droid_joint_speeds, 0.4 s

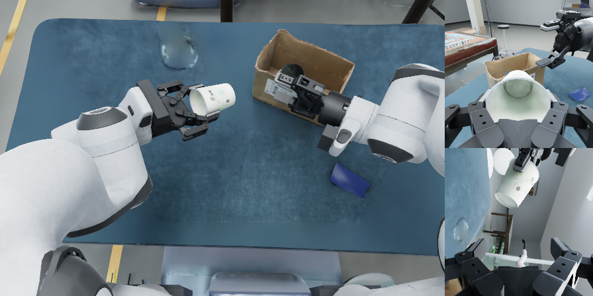R joints 13 -3 -15 -154 112 105 64, 472 -53 271, 46 89 -5, -9 10 99, 85. L joints -8 -15 11 -159 -100 123 99, 444 105 257, 48 -82 -32, -87 -50 -1, 66. Camera 20 60 1041, 37 1 -93, 0 -100 -1

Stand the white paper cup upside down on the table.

[0.05, -0.03, 0.05, -0.06, 0.16, 0.01, 0.05, 0.00, -0.02, 0.12, 0.06, -0.02, -0.21, -0.34, 0.20, 0.23]
